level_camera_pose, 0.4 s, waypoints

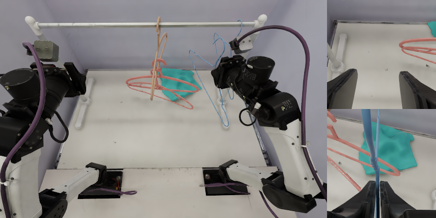R 195 406 407, -27 25 93, 96 1 28, 4. L -284 378 351, -2 19 98, 100 0 2, 44. Camera 851, 1 86 52, 100 -2 0
R549602352473525593596501528004 L429595338498519598600500502044

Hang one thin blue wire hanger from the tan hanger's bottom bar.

R545616331432523570572499570000 L429594338498519598600500502044
